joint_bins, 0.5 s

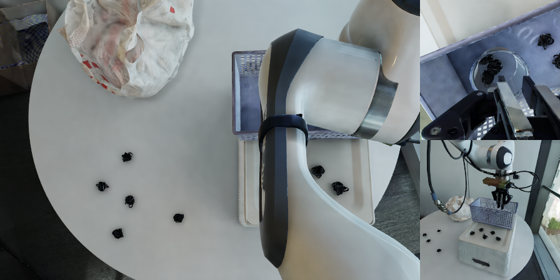R joints -15 25 -1 -89 1 115 6, 656 -193 269, 1 0 -100, 40 92 0, 26. Camera 447 -10 933, 19 6 -98, -2 -100 -7

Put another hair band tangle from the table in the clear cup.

142 75 134 69 126 135 150 114
